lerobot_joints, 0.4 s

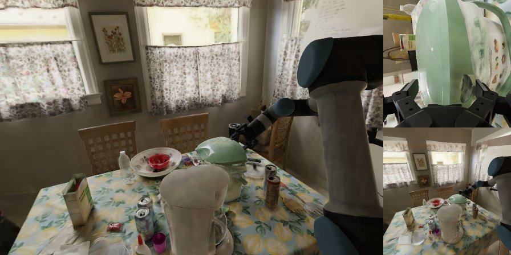R joints -233 -58 91 -96 -39 -33, 604 -263 251, 44 70 -56, -31 -47 -83, 85. Camera 156 522 693, 64 -68 -36, -74 -67 -6
{"j1.pos": -233.1, "j2.pos": -57.9, "j3.pos": 90.7, "j4.pos": -95.6, "j5.pos": -39.5, "j6.pos": -33.2, "grip.pos": 100}

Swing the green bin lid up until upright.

{"j1.pos": -225.2, "j2.pos": -68.1, "j3.pos": 82.7, "j4.pos": -92.8, "j5.pos": -47.8, "j6.pos": -16.9, "grip.pos": 100}
